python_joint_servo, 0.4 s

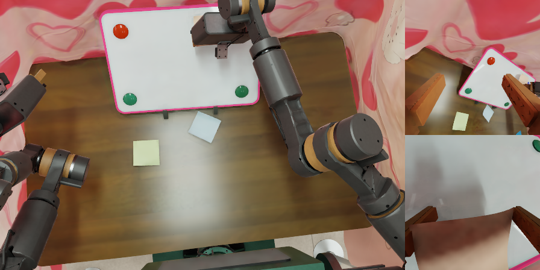R joints 14 125 35 26 -101 -78 8, 598 -39 201, 13 34 -93, -8 94 33, 69. L joints -143 -99 111 -139 -6 143 -58, 480 346 372, 73 -19 -65, 21 -84 49, 53. Camera 199 24 1132, 17 -2 -98, -11 -99 0
right.servo_j([0.246, 2.180, 0.610, 0.452, -1.764, -1.355, 0.137])
right.gripper.move(0.069)
left.servo_j([-2.502, -1.727, 1.941, -2.433, -0.113, 2.494, -1.005])
left.gripper.move(0.053)

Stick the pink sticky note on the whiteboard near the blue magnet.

right.servo_j([0.235, 2.173, 0.607, 0.442, -1.761, -1.350, 0.137])
right.gripper.move(0.058)
left.gripper.move(0.052)
